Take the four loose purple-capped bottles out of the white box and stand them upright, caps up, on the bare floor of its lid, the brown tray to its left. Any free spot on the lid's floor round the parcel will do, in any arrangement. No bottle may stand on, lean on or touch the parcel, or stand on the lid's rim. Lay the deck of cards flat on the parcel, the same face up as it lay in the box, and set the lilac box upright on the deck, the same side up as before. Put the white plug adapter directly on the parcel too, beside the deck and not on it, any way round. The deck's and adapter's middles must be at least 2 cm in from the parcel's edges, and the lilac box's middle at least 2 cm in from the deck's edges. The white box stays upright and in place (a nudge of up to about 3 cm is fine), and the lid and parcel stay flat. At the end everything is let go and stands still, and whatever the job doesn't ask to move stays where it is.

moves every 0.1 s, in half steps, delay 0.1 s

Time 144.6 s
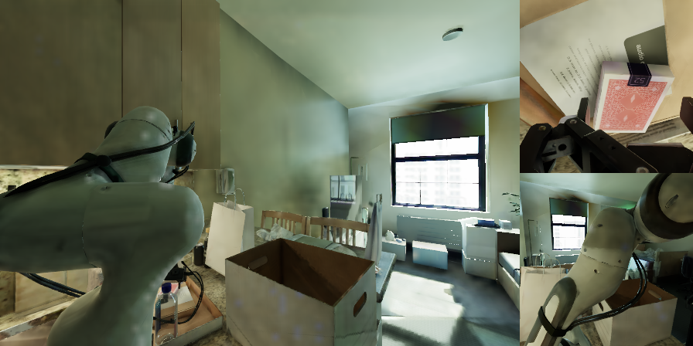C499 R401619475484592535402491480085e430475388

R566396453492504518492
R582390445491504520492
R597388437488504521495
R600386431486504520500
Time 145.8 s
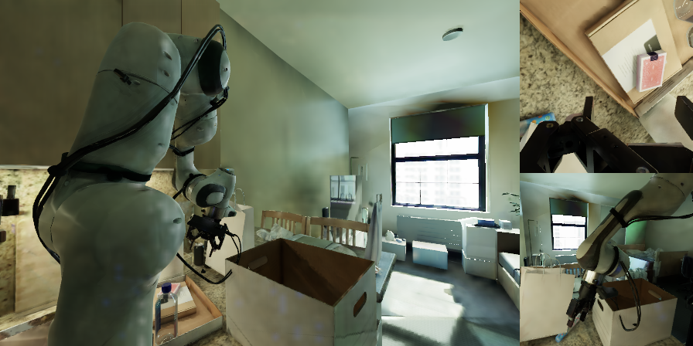C499 R440576456465592520406465500078e458441354

R591416445466514502500
R584430457469514501500
R573444465471512500500
R572458467471514500500
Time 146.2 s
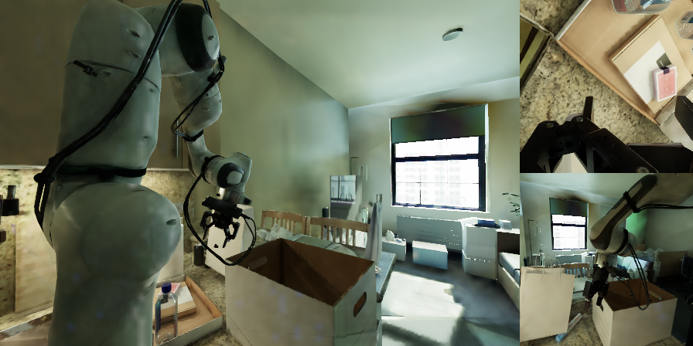C499 R457563444467594505407466514078e455436344

R574468468473514501500
R576474469473514501500
R579486468473514501500
R579496468473514501500
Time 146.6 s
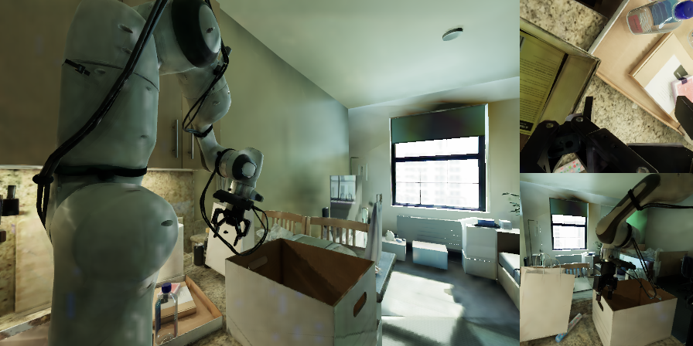C499 R469560437467594495408470525078e457436342

R577504472475512502500
R576518473475512502500
R576528473475512502500
R573532476475514502500
